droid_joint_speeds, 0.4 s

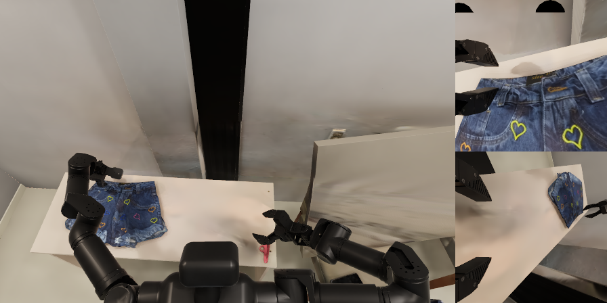R joints -22 -114 55 -144 -66 1 12, 314 -191 151, 36 65 -67, 87 -49 -1, 96. L joints 85 135 49 -29 12 -23 -49, 595 561 61, 30 19 -93, -94 23 -25, 40. Camera -81 -46 1304, 56 -1 -83, -1 -100 1

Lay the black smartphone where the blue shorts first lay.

[0.00, 0.00, 0.00, 0.00, 0.00, 0.00, 0.00, 0.10, -0.29, -0.18, -0.08, -0.43, -0.07, 0.18, -0.07, 0.63]
